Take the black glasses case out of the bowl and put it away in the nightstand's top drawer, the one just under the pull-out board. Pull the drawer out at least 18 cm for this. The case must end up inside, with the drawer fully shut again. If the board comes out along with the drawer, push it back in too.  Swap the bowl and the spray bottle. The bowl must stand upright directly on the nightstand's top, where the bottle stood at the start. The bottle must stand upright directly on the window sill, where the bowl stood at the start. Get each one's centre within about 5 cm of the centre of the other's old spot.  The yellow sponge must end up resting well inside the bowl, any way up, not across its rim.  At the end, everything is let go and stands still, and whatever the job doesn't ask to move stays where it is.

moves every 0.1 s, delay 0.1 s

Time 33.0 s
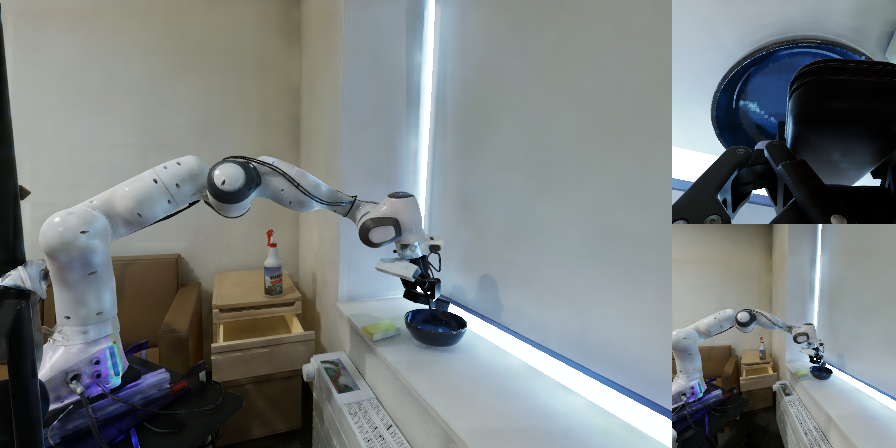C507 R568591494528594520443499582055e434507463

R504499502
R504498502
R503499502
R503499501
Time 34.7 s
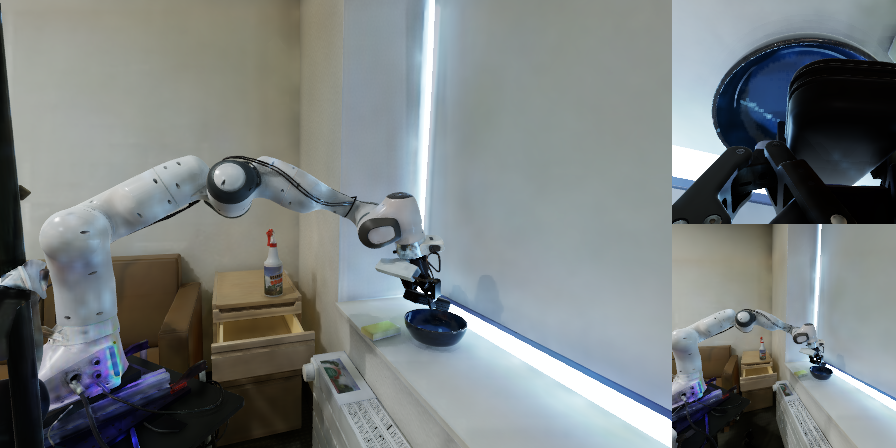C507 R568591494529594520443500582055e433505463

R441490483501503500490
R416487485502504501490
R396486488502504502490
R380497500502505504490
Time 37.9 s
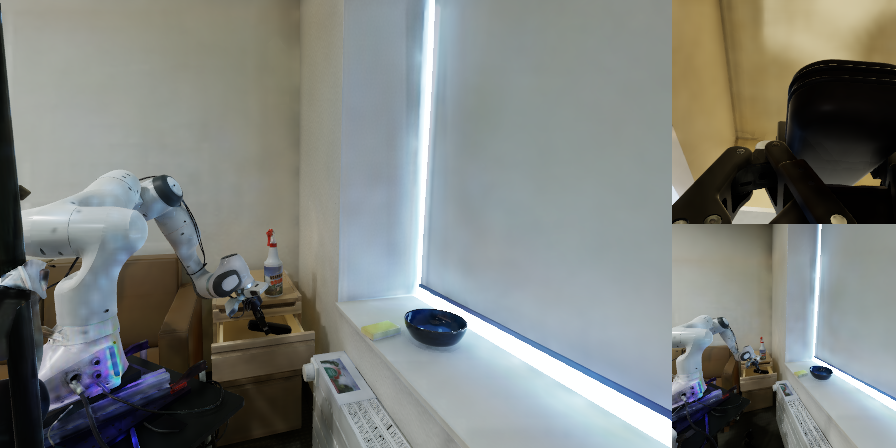C507 R432657580538592512466502594055e353520513

R506540512502503500490
R505530508501503501490
R505523505501503501490
R505514504501503501490
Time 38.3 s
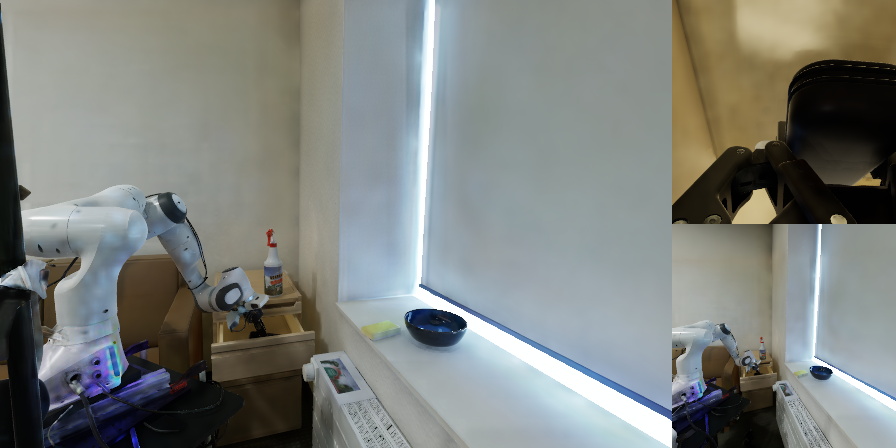C507 R432668583539591513466502594055e354531514

R505507502501503502490
R504504501501503502520
R504502500501504502520
R504502499501503502520
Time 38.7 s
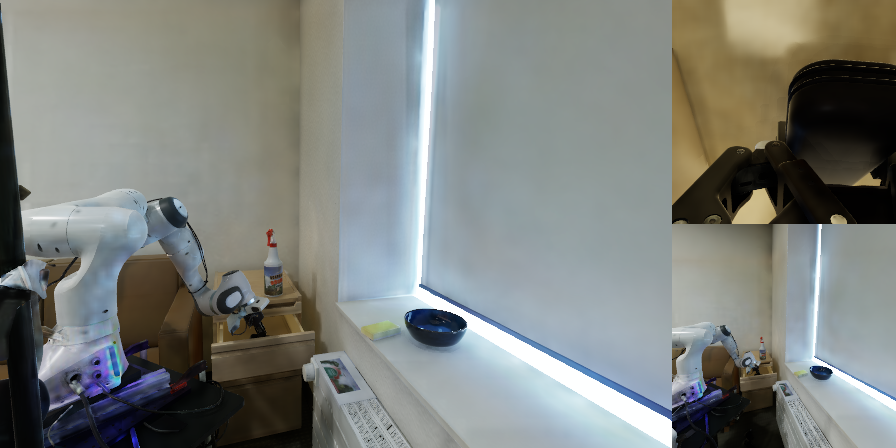C507 R433670584539591513466501594058e355534514

R503502498500503501513
R503502497500503501505
R503502497500503501500e506499500
R503502497500503501500
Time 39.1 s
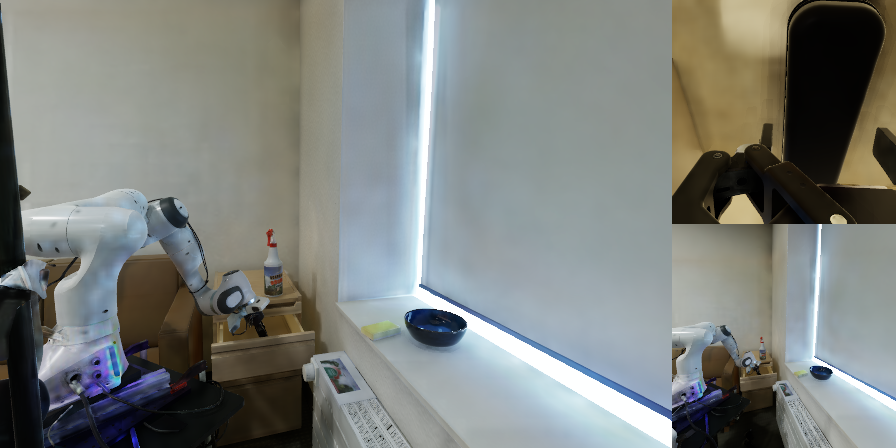C507 R433670584539591513466501594075e356534514

R503502497500503501500
R502501498
hold
hold
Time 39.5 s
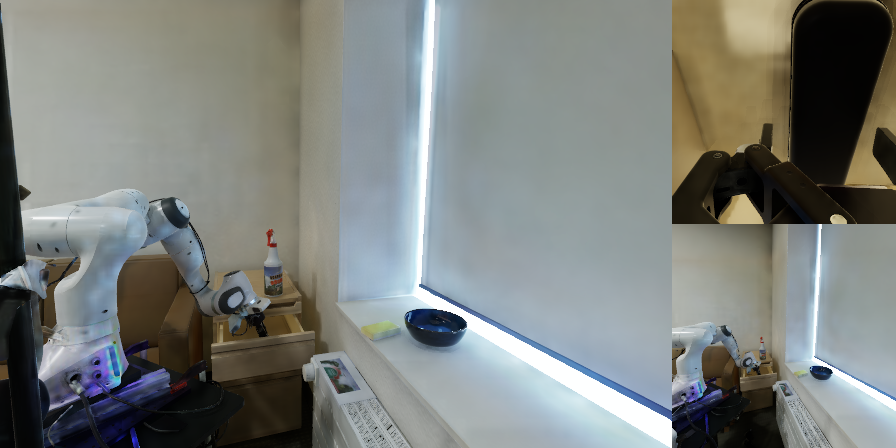C507 R434670583539591513469500595075e357534514

R498500500
R498500500
hold
hold
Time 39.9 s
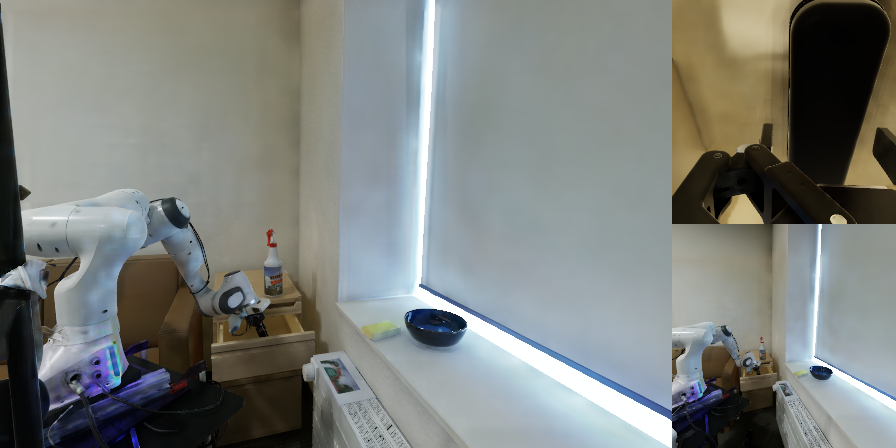C507 R434671584539591513469500595075e358532514

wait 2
R499487497500498502500
R498475494500496504500
R495451489500492508500
R493430484501488511500
R491416477501485514500
R488409471501484515500
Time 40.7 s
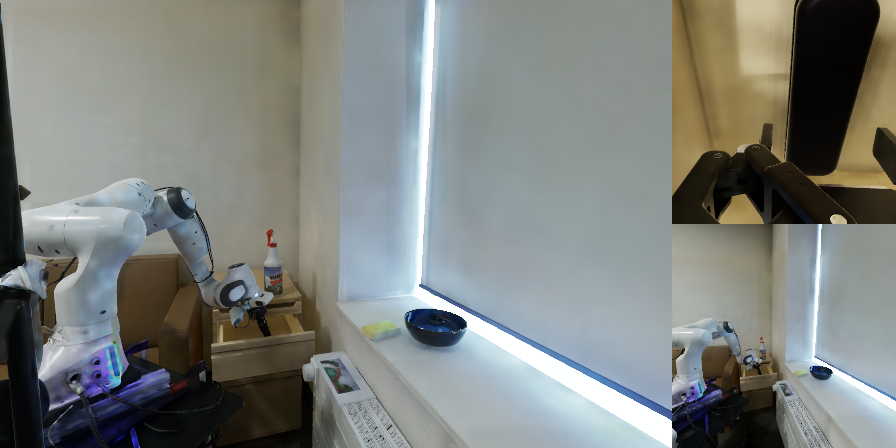C507 R434659583530594516462496593075e366518512

R489422457501483515500
R490439444500483514500
R496466424500483514500
R502485411499482514500
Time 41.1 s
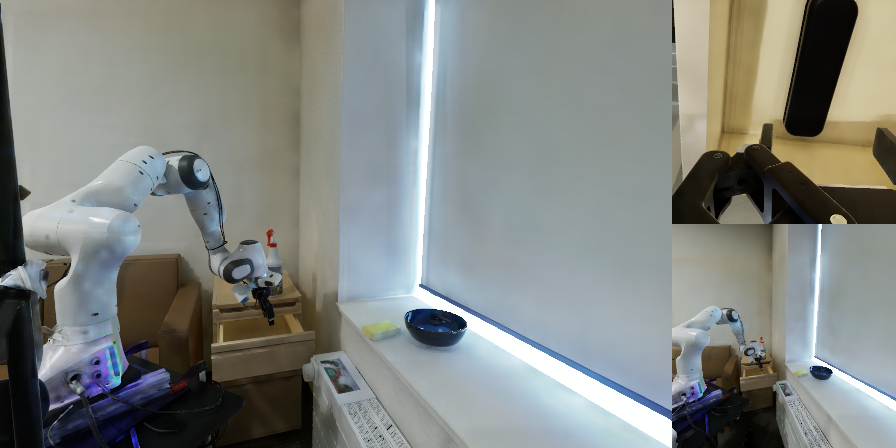C507 R434639573512597521451487586075e384494502

R509498402500482513500
R514504400501482513500
R511509411501484511500
R506513424501485511500
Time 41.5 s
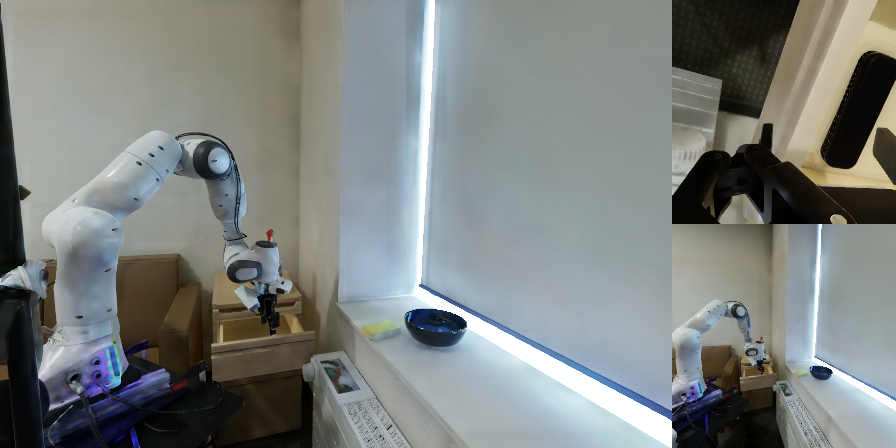C507 R439640550495597522441479578075e403485487

R498525449500486511500
R492536469500486510500
R488548490501487509500
R488557504501488509500e529552506
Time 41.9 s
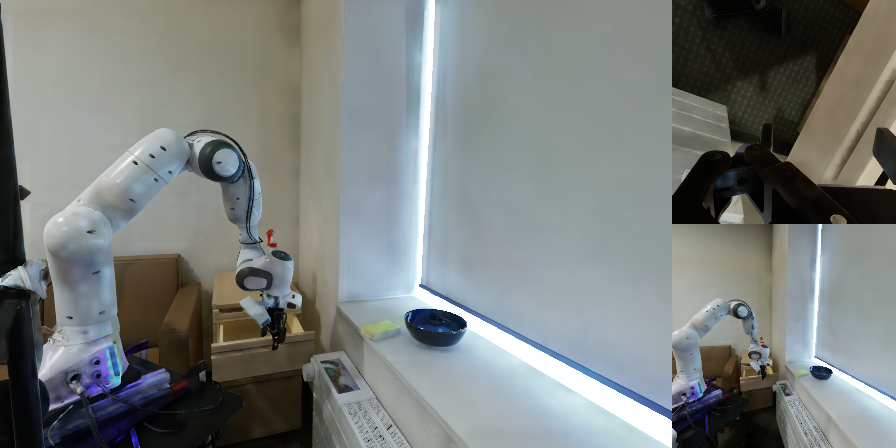C507 R442645533481596522434472570075e416486475

R489553514502490506500
R491545519503492504500
R492532520504493502500
R493522520504494501500
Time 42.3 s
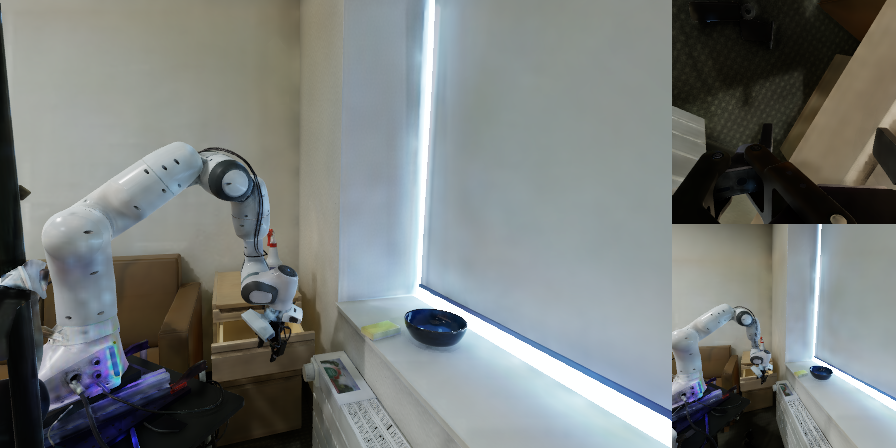C507 R438656537474594521429466562075e422497476

R493515522504494500500
R492512524504494500500
R489512534506493499500
R486512545507492499500
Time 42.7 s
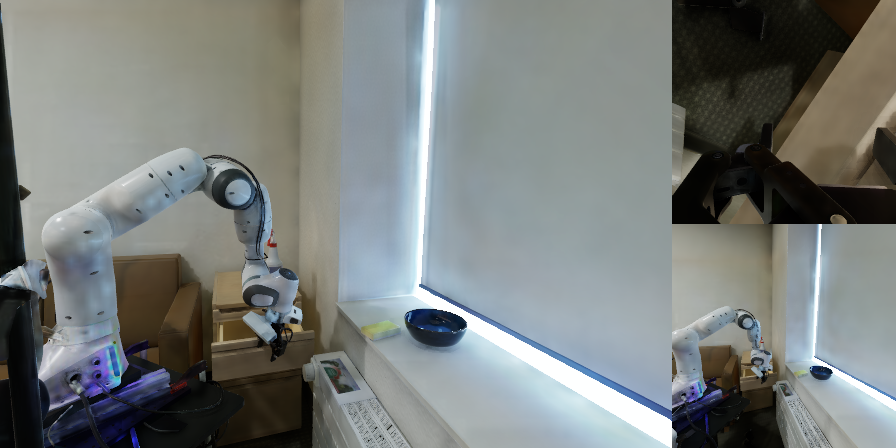C507 R437658544472593523426464557075e423501478

R483512554508491498500
R482512560509490498500
R482512563509490497500
R482512563509490497500
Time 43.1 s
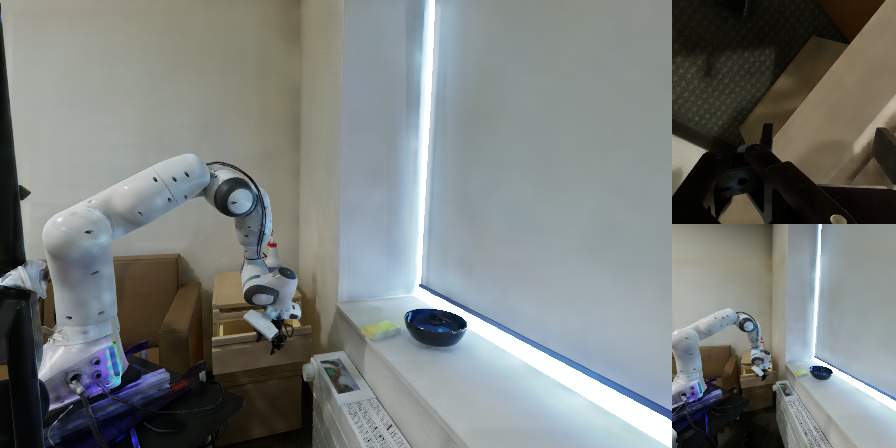C507 R434658557471592528421461547075e423506481

R482513563509490497500
R482513562509489497500
R482514562509489497500
R483514561509489498500
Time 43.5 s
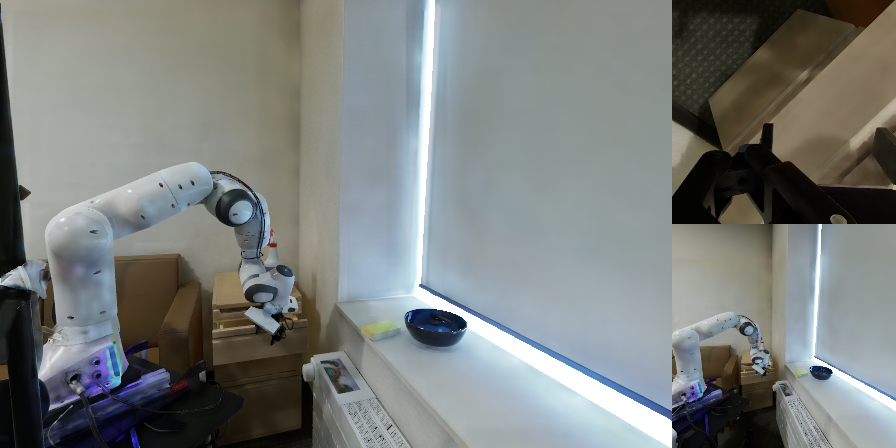C507 R429658577471589534414460533075e420513486

R484514556508491498500
R485513550507493499500
R487511540505495499500
R489509533504497499500
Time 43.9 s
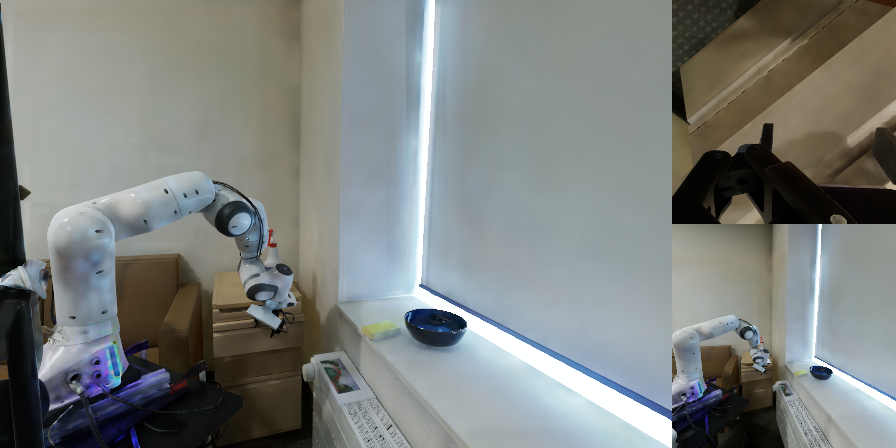C507 R425658591469587538412459523075e418519491

R490508525
R491508520
R490509515
R490510513
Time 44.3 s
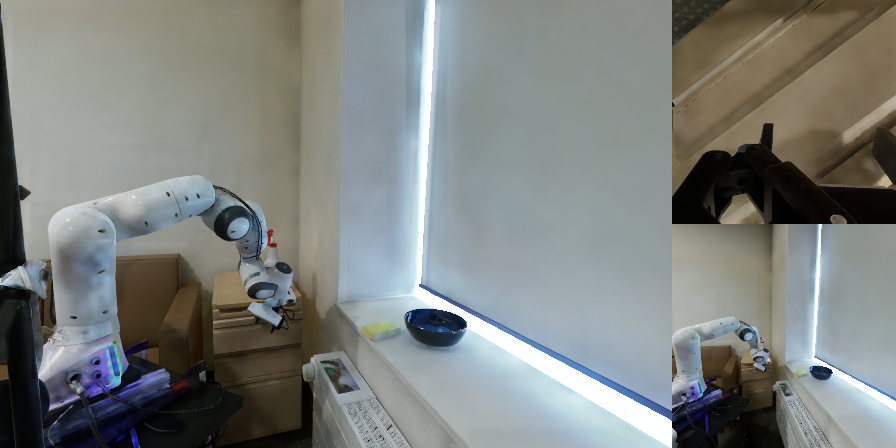C507 R425657597469587539411459520075e416522493

R490511510
R490511509
R490512507
R491512506
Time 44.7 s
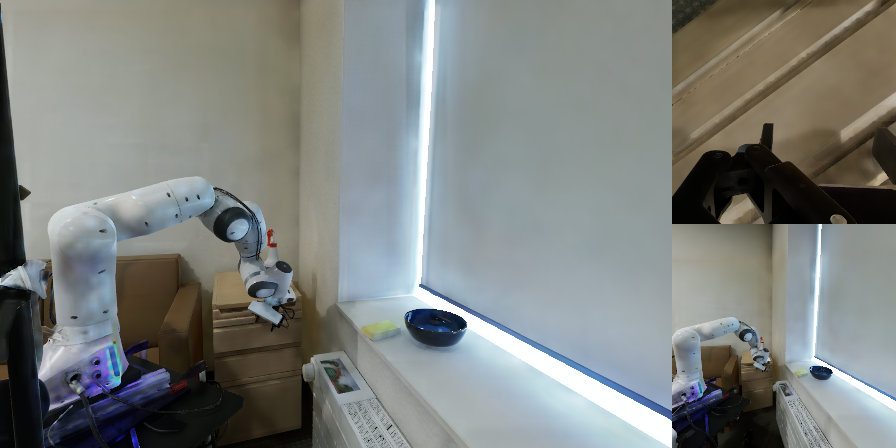C507 R424656599469586540411459519075e415523494

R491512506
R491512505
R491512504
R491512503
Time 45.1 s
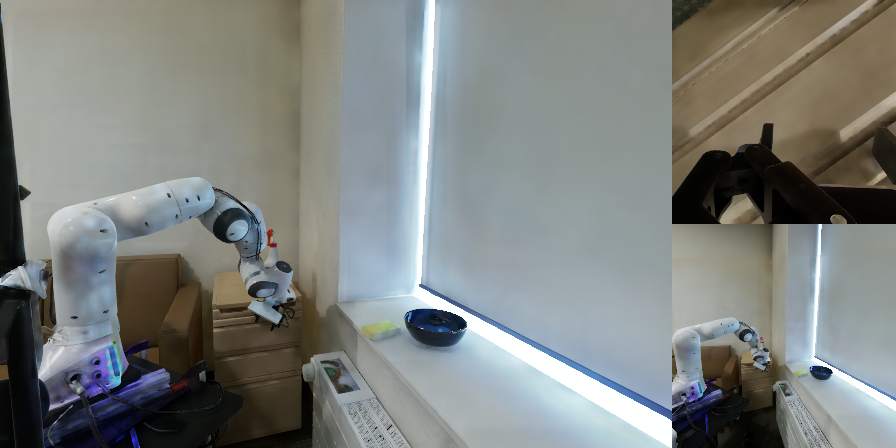C507 R424656600469586540411459519075e415524494

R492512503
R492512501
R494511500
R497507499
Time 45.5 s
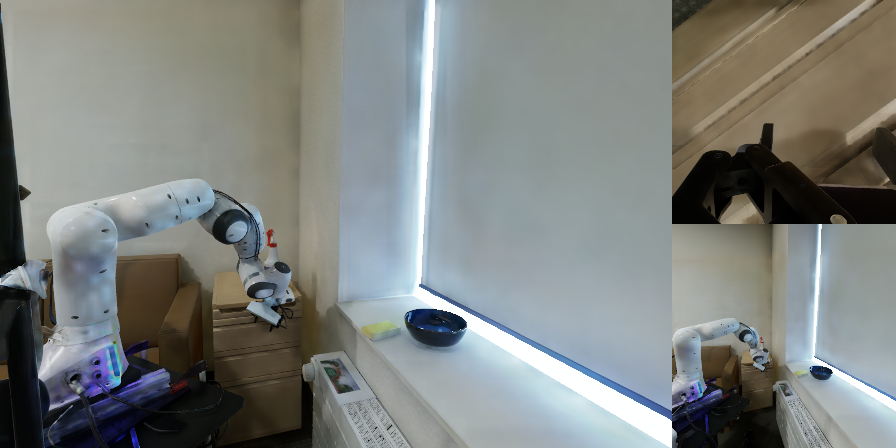C507 R422658601469586539411459520075e413525495

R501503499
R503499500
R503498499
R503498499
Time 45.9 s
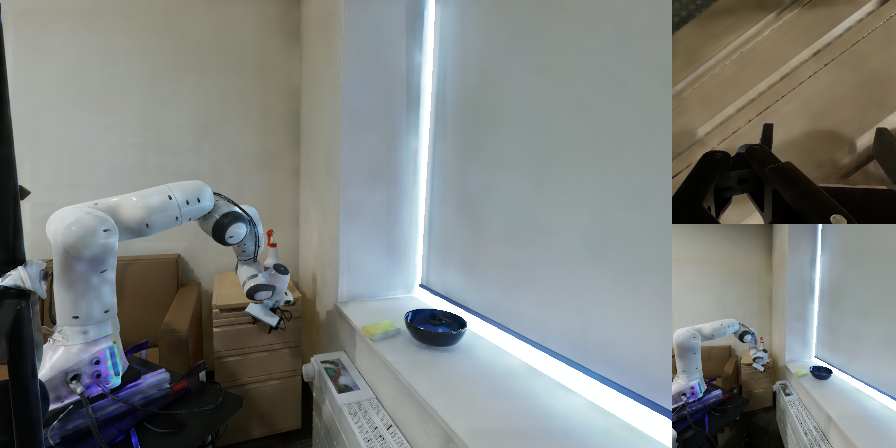C507 R421660601469587539411459520075e413526496

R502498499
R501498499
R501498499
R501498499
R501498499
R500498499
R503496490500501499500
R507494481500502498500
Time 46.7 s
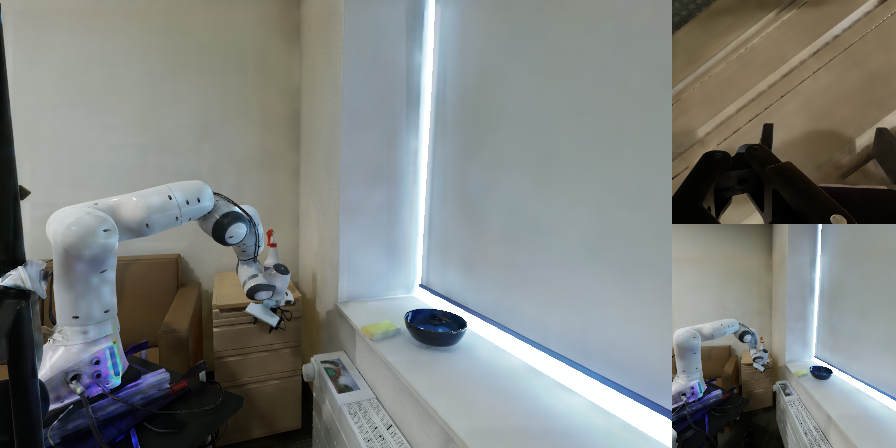C507 R422660601469587539411459521075e413526496

R513488464499504497500
R517481449498506496500
R525467438498508495514
R530454431497509494514
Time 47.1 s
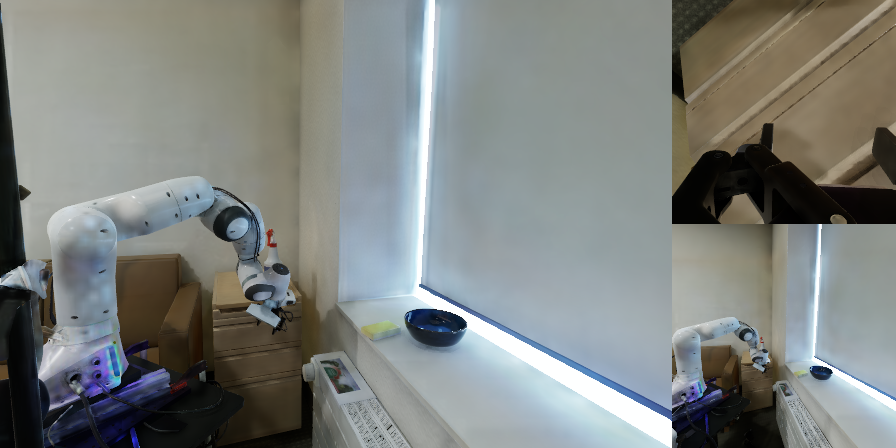C507 R428658595475588541412462527076e415521493

R532443430497509494511
R532436429497510494500
R531434430497510494500
R530434431497510494500
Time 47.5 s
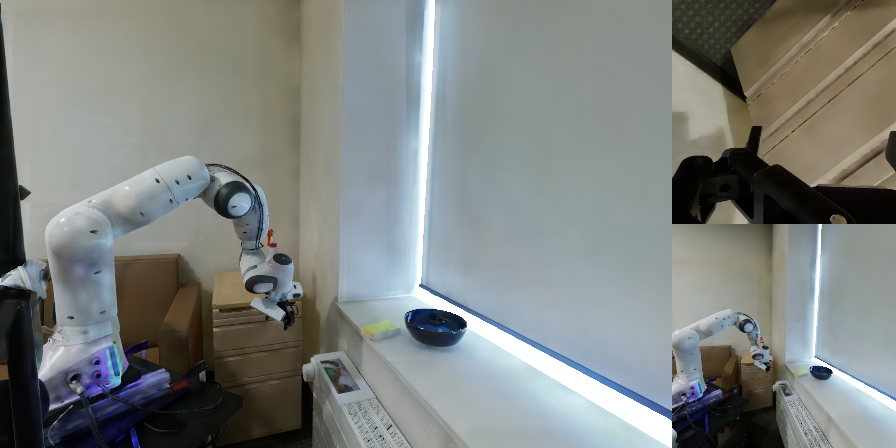C507 R445642576489590543414470541089e419502482

R530437432497510494500
R532440433497511493500
R536445435497512493500
R539449436497512493500
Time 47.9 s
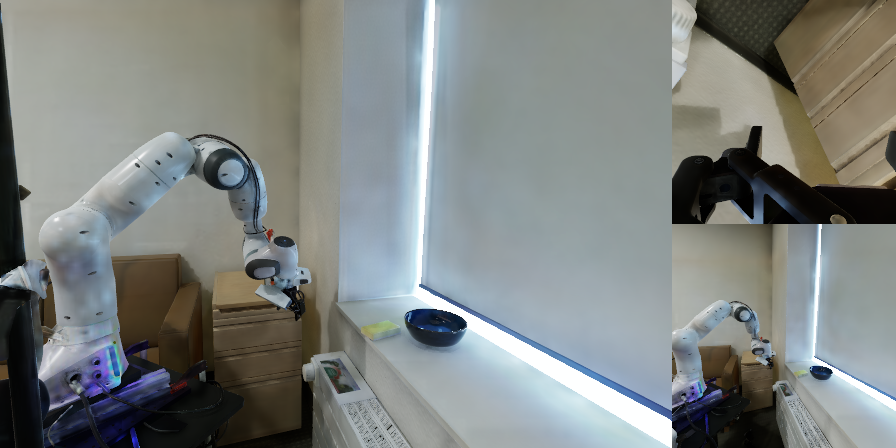C507 R459625559501591542417477551089e418485471

R544455438497513493500
R549459439498513493500
R553465442498514493500
R555469444498514494500
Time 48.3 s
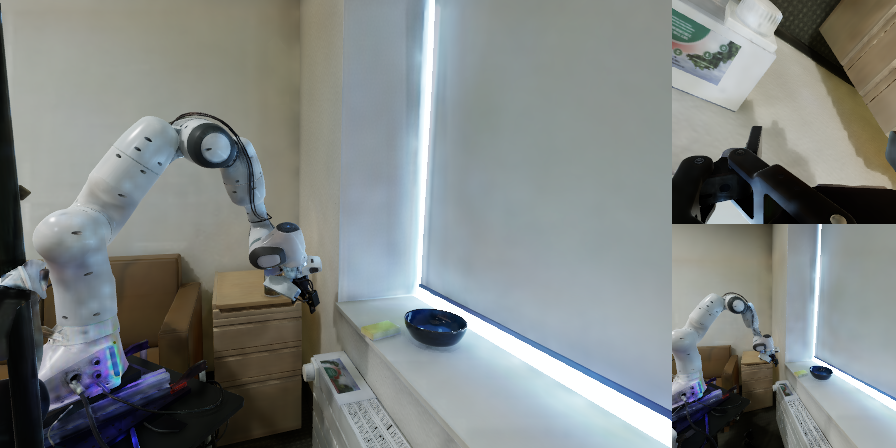C507 R475614543513591540423484561089e415475463

R558474447498514494500
R559478450498513494500
R563481454499513494500
R567485457499513494500
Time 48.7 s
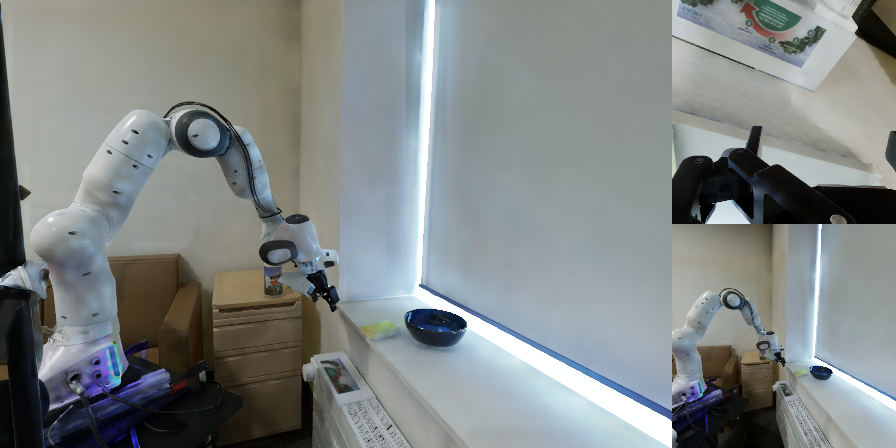C507 R498605523527590534433493574089e413472458

R568489461499513494500
R568494464499512494500
R560500472499510495500
R554506479499508496500
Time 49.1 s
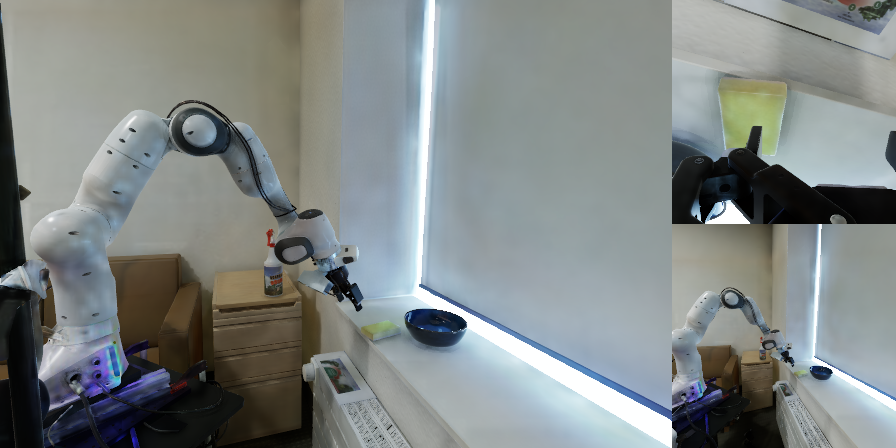C507 R516600510538588529443498582089e415473457

R540510488499505498500
R530511494499503499500
R517511500
R509510504
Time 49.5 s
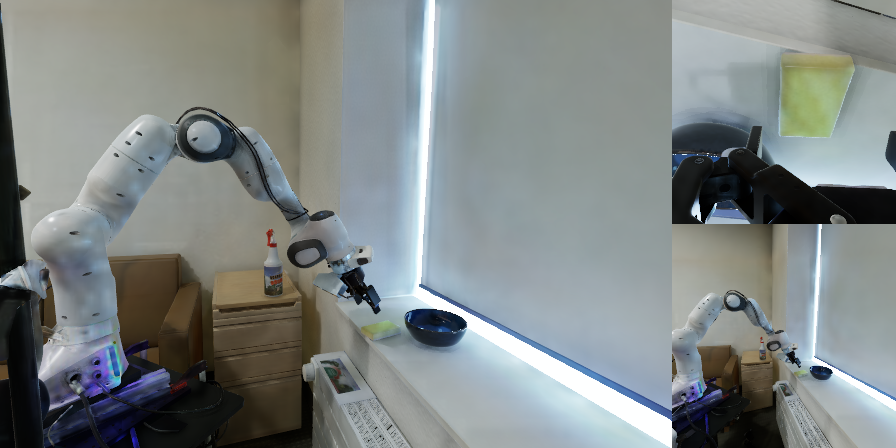C507 R529599503544586526449500586089e419476457

R503510506
R501509506
R500509506
R499509505
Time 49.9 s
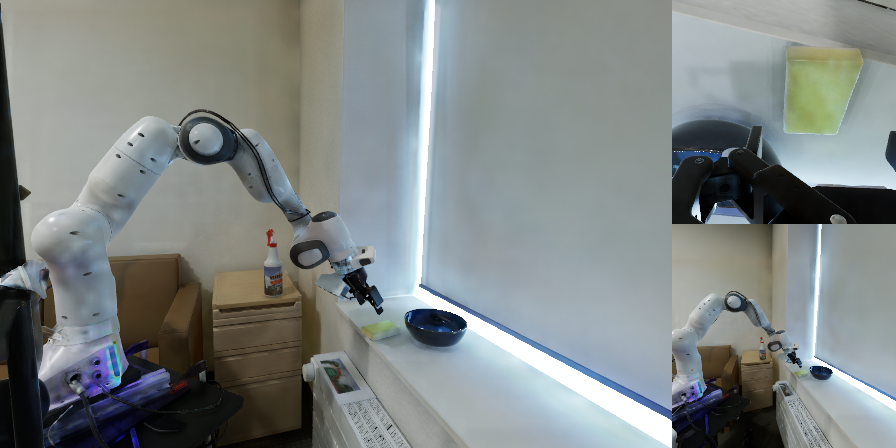C507 R530599504544586526449500586089e419477457

R500508504
R500506502
R500503501
hold
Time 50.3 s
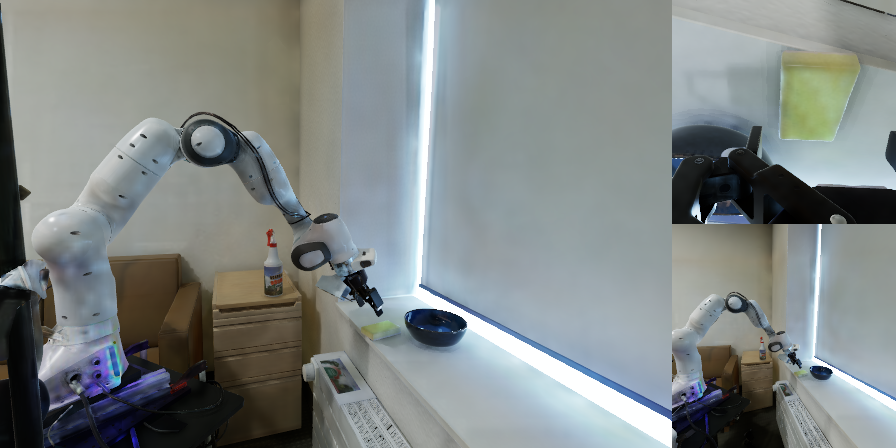C507 R530602505542587525448500585089e420479458

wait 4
R502507501
R506515503
R513530507
R519542511
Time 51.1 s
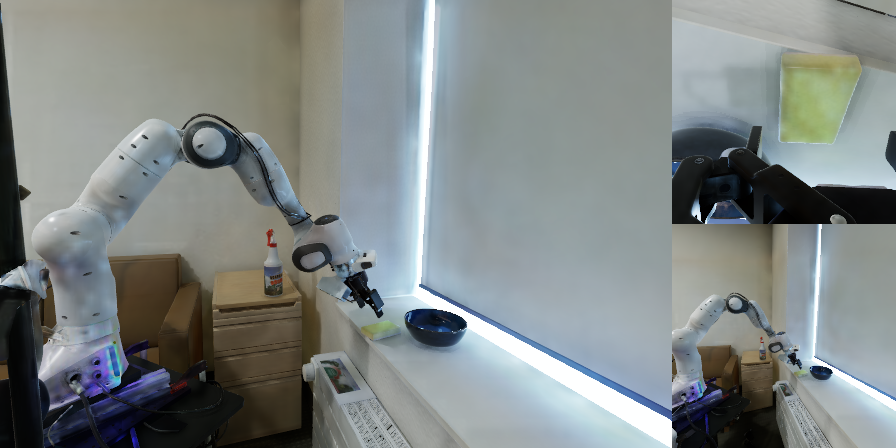C507 R531603505542587525448500585089e421481459

R521544513
R523542513
R521532511
R519523509
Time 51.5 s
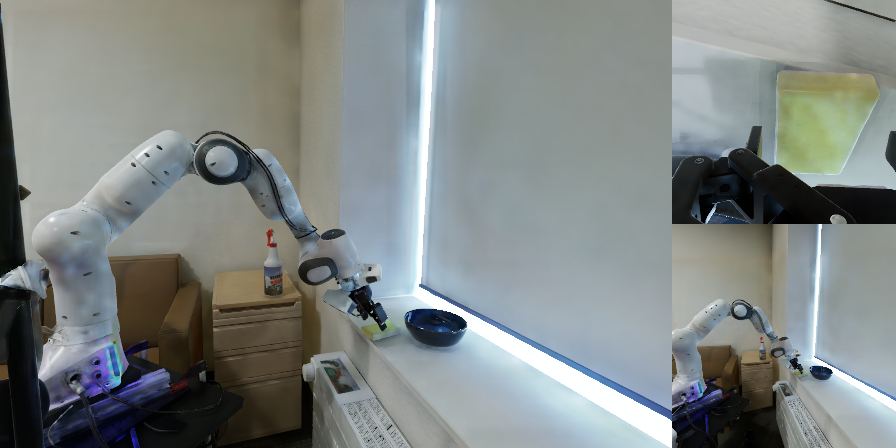C507 R535616508540588525448500585089e427490461

R515513506
R511507504
R508503502
R505502501
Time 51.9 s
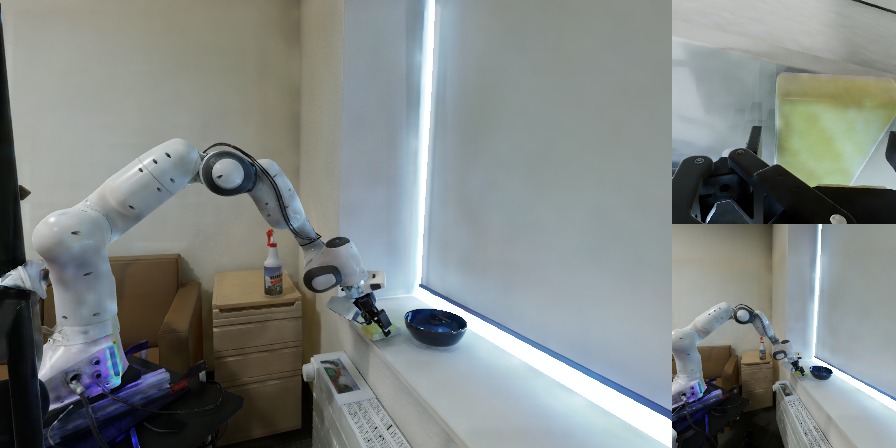C507 R538620510541588526448500585089e429495462

R504501500
R503502500
R502501500500501499460
R502501500500501499460
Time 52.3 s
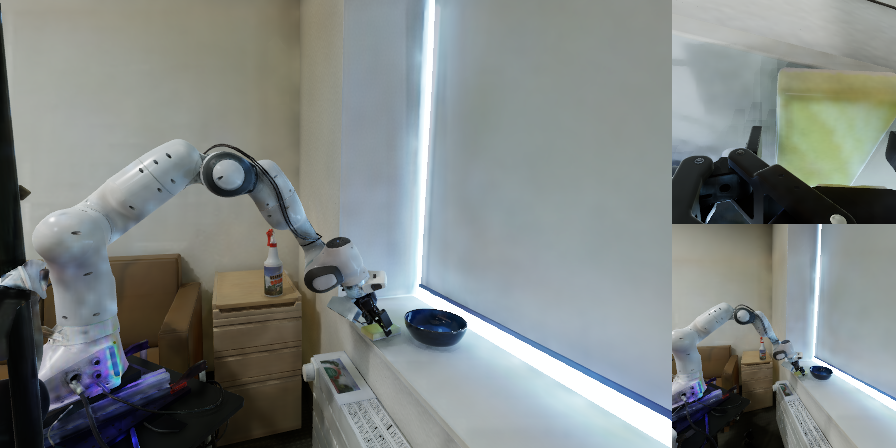C507 R538620510541587526448500585087e429496462

R501500500500501499460
R501500500500501499460
R501499500500501499460
R501499500500501499460
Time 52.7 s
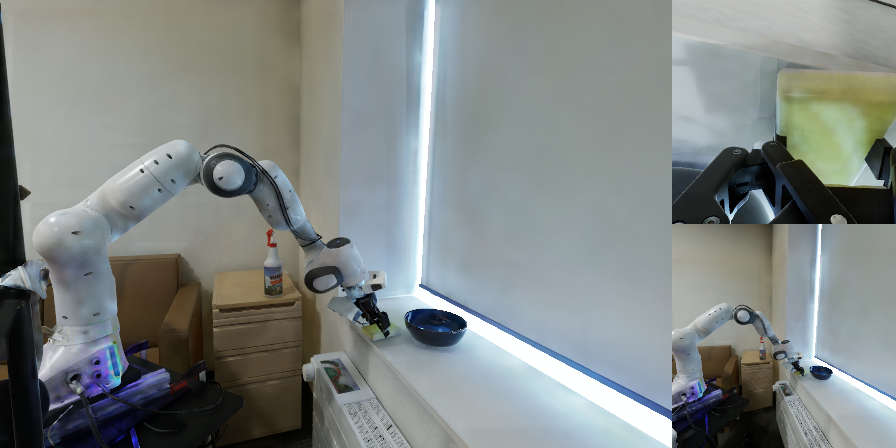C507 R538620510542587525448500586059e429496463

R501491500501500499460
R501483499501500499460
R500469499
R498455499
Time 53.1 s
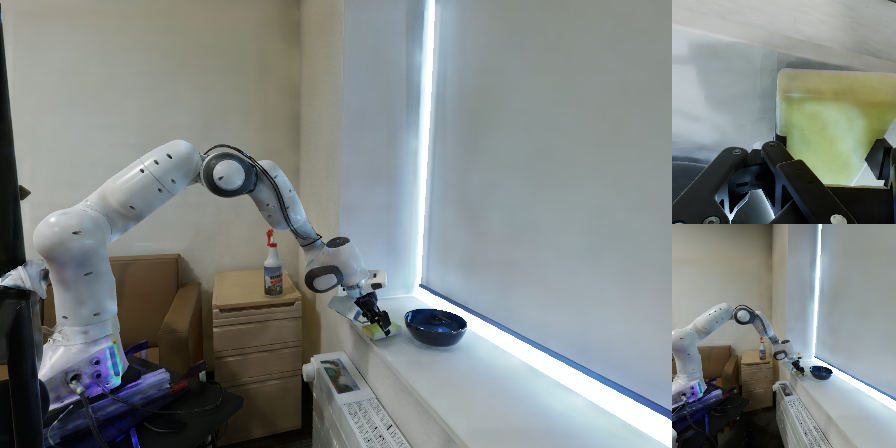C507 R540618510543587525449500586059e429495463

R496447498
R490446497
R485456496499500503490
R484466495499500504490
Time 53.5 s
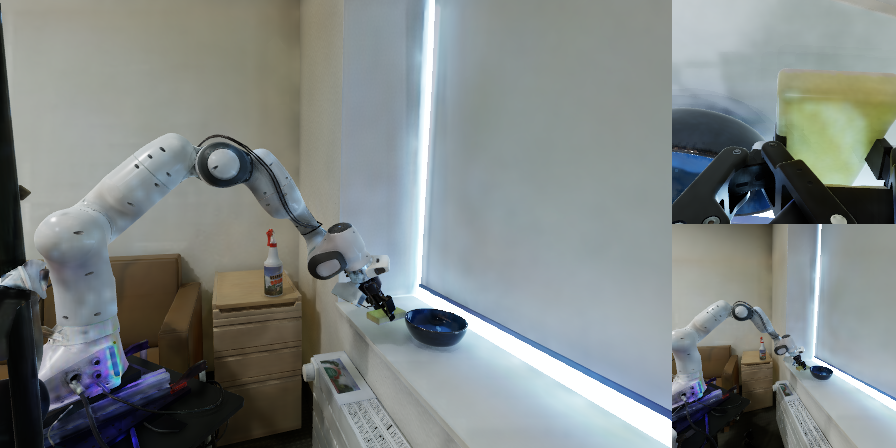C507 R543604511545585526449501586059e426489463

R484479493499500504490
R485490493499499504490
R485496493499499503490
R486498494499499503490
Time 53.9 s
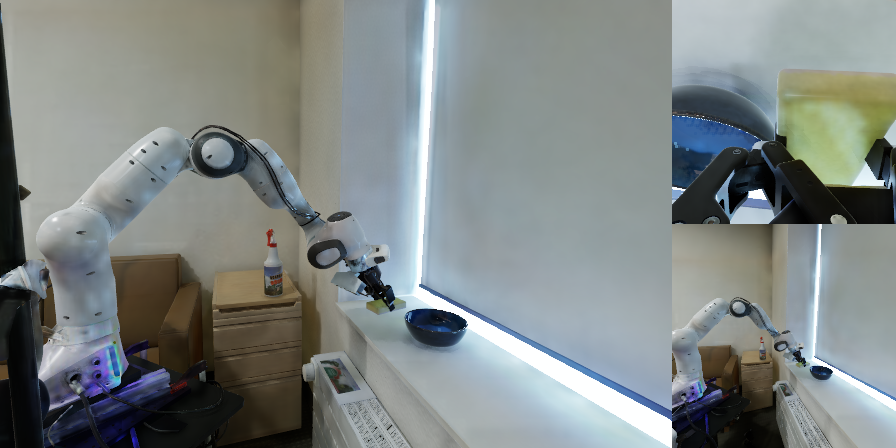C507 R542599511545585526449501586059e423485463

R487497495499499503490
R488496496
R489495496
R492495497
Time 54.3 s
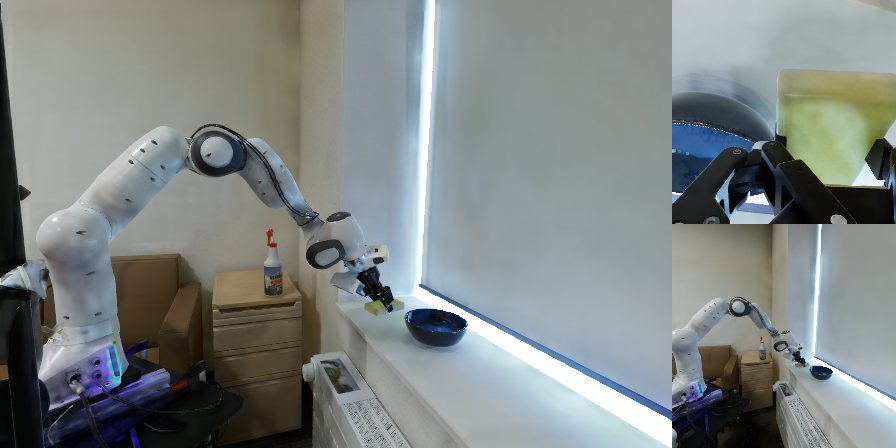C507 R540599510544586525449501586059e423484462

R495497498
R498499499
hold
R501502500
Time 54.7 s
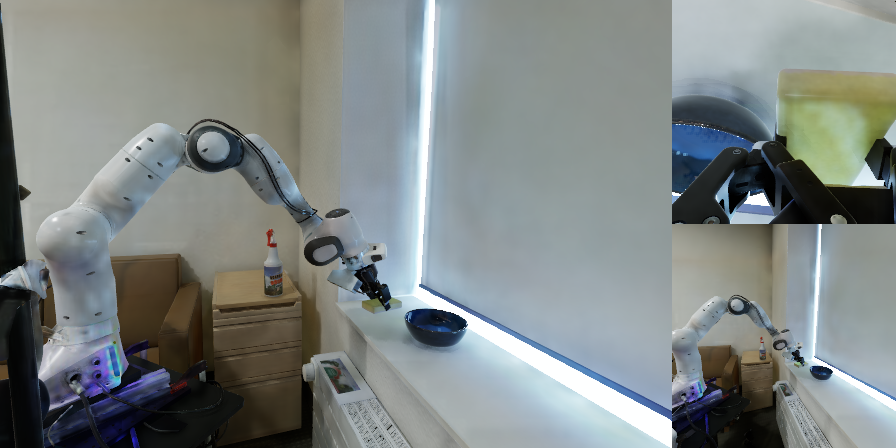C507 R538598510542587525449500586059e421482462

R502502501
R502501501
R503501501
R503501501
R503501501
R503501501
R503501501
R511500499
R520500497
R535499492500501500490
R548499489
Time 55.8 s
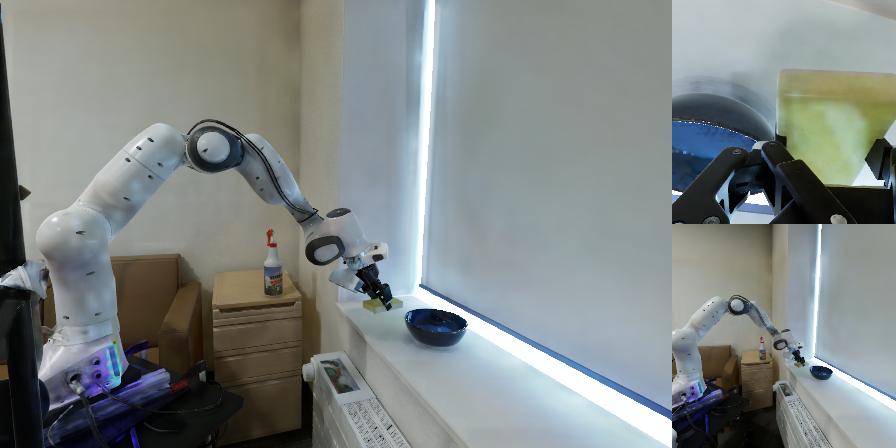C507 R540598509542587525448500586059e422483461

R565499486501502500490
R576500485501503499490
R582502486501503499490
R583505488501503499490
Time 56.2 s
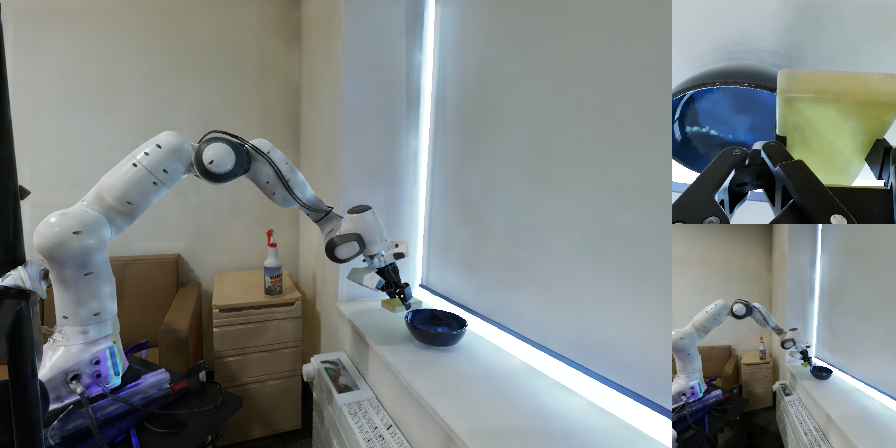C507 R559595502542588524451500587059e429493459

R573512493
R564519497
R546530502
R532538505501501497490
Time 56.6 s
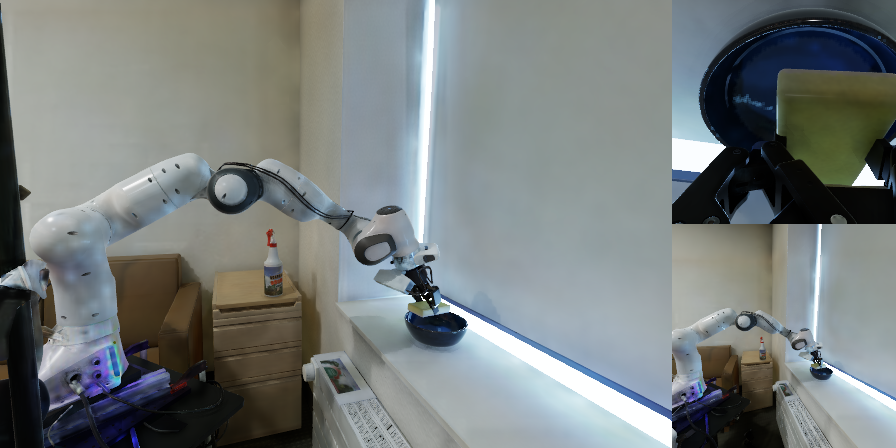C507 R574597497541588523452500588059e436509458

R520539507501501497490
R513535508
R509526508
R508518506
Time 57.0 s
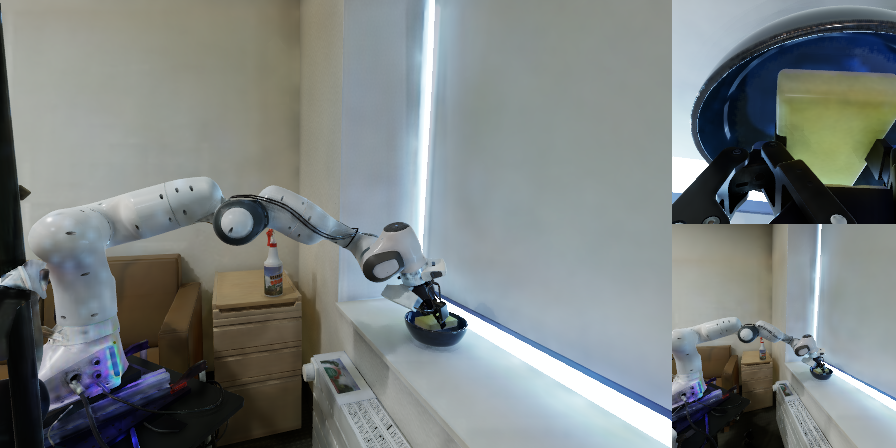C507 R579609498542588523453500588059e439527457

R507509504
R506504502
R504502502501500499528
R503503501501500499528
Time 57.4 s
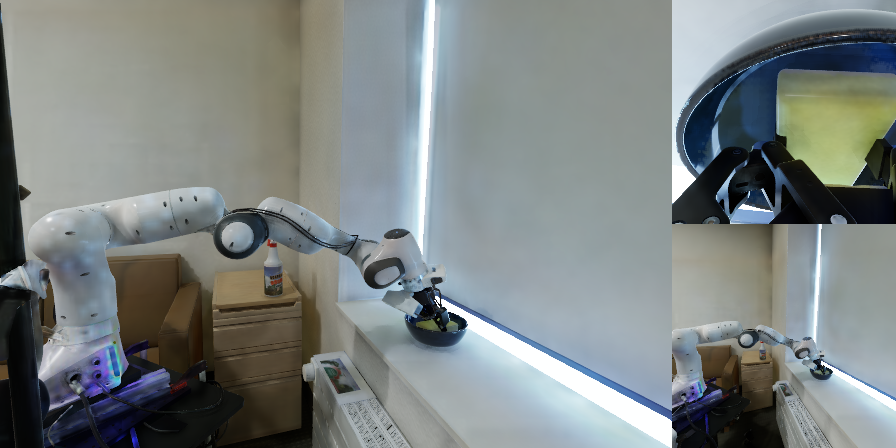C507 R580611499543587523453500588059e439533456

R502503502501500499528
R501503502501500500520
R501503502501500500511
R501503502
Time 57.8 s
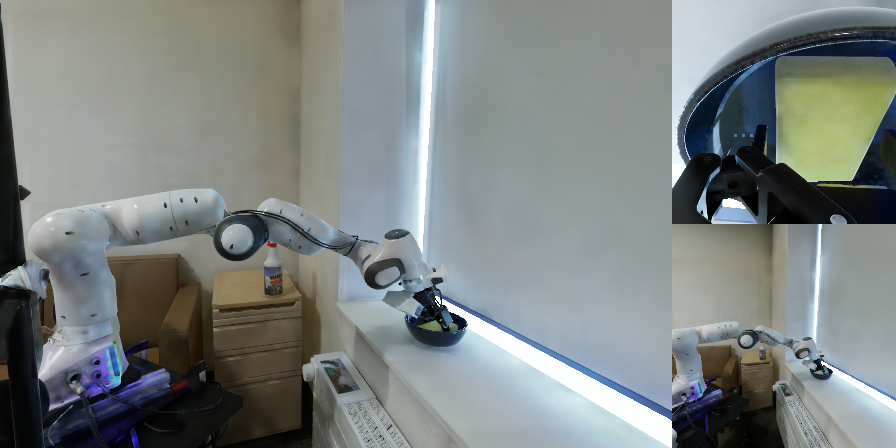C507 R580611499543587523453500588084e439534456

R501503501
R501503501
R501502501
hold
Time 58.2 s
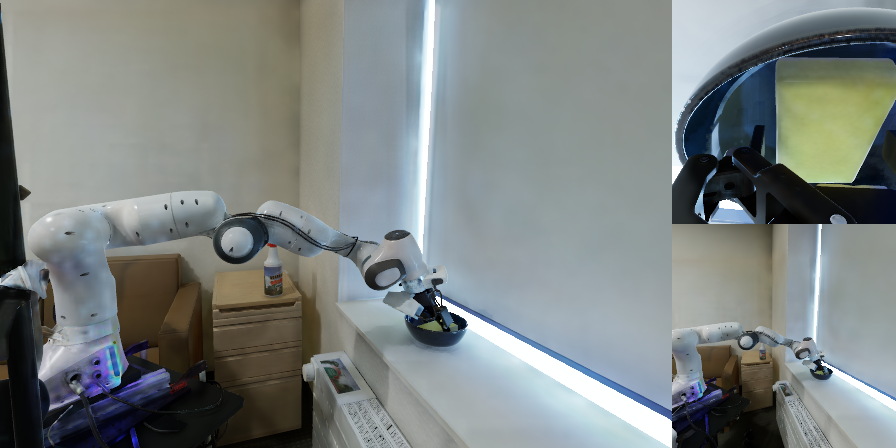C507 R580612499543587523453500588086e439536456

hold
hold
hold
hold
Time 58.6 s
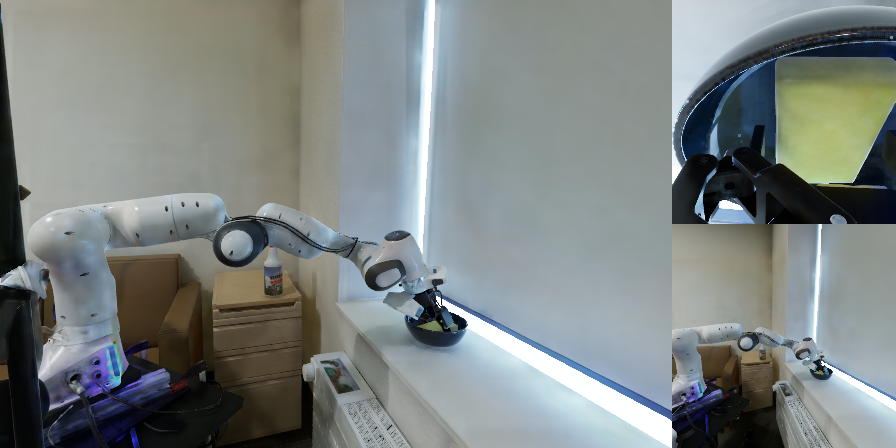C507 R581612499544587524453500588086e439537456

R499491501
R499482501
R497467502499500500500
R493455504498499500500
R481456511494499500500
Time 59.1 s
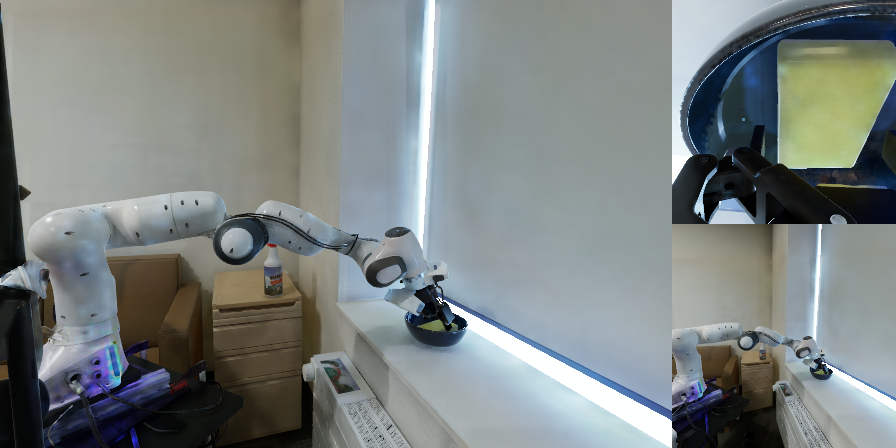C507 R582606500545586524453500588086e439533457

R470461517489498501500
R454473525483497500462
R443483529479497500462
R441489527479497499464
